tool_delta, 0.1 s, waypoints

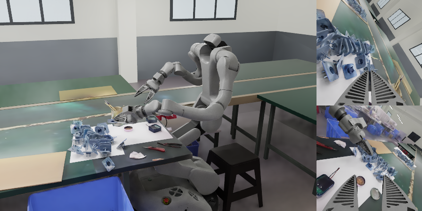R -121 625 1845, -59 49 -64, -79 -50 35, 74. L -266 696 1644, -79 42 45, -1 -74 67, 2. Camera 827, 0 34 94, 100 0 0

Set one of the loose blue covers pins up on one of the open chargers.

R517505513507501489489 L491512476499499501498
